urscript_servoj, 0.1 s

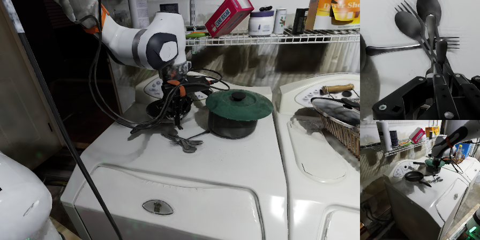R joints 1 -3 -5 -136 1 136 -57, 496 -32 83, 2 1 -100, -80 60 -1, 9. Camera -18 -369 456, 73 46 -51, 50 -86 -6
servoj([0.0137, -0.0501, -0.0851, -2.3747, 0.0133, 2.3695, -0.9951])
rq_move(230)

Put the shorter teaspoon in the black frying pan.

servoj([0.0149, -0.0642, -0.0803, -2.3735, -0.0034, 2.3395, -0.9849])
rq_move(255)
